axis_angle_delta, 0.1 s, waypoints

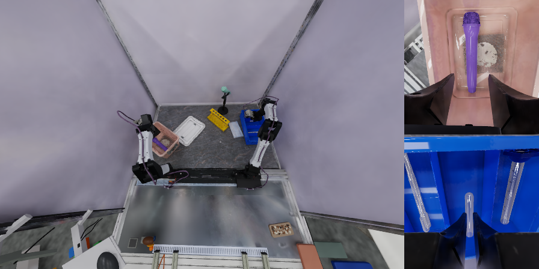R 467 -424 88, 15 31 -94, 99 2 17, 10. L 247 422 199, 35 45 -82, 78 -63 -1, 50. Camera -164 12 955, 49 4 -87, 1 -100 -4

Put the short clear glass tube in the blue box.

right position: 0.3 -0.1 -2.8; rotation: 0.81 0.34 0.47 1.9; gripper: 0.0
left position: 0.0 -0.1 0.0; rotation: 0.97 0.02 -0.24 0.1; gripper: 5.0
